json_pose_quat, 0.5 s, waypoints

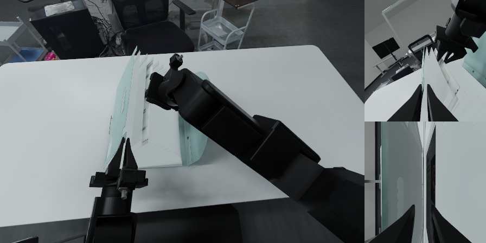R 520 119 173, 39 64 -66, 4 -73 -68, 23. L 358 153 212, 100 2 5, 4 -88 -47, 7. Base. Camera 217 26 547, 50 0 -86, 0 -100 0
{"right": {"position": [0.520, 0.119, 0.173], "rotation": [0.364, -0.910, 0.054, -0.191], "gripper": 0.023}, "left": {"position": [0.358, 0.153, 0.212], "rotation": [0.180, -0.670, 0.159, -0.703], "gripper": 0.007}, "base": [0.000, 0.000, 0.000]}

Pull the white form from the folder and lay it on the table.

{"right": {"position": [0.521, 0.120, 0.173], "gripper": 0.000}, "left": {"position": [0.358, 0.152, 0.211], "rotation": [0.183, -0.668, 0.159, -0.704], "gripper": 0.003}}
